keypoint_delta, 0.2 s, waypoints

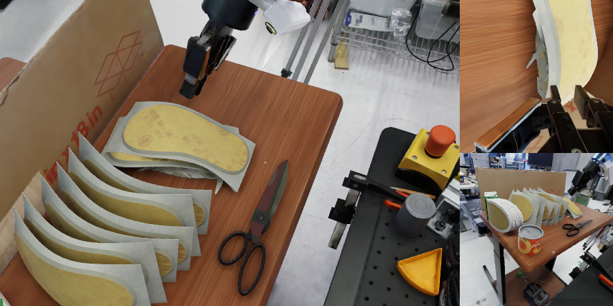R -57 579 541, -43 80 -41, -31 -56 -77, 24. Camera 670, 0 81 59, 100 0 0

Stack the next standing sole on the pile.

R501437473500506519496506509
